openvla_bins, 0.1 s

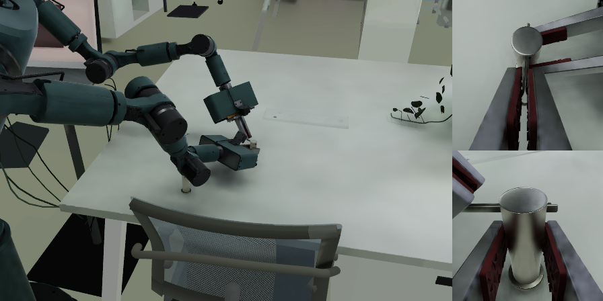R 76 -3 1336, 67 -6 74, 70 38 -61, 19. L 59 -46 1343, 40 92 2, -76 35 -55, 2. Camera 754, 0 -84 -54

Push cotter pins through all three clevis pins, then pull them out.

128 128 128 128 128 127 0 127 127 129 128 128 128 2
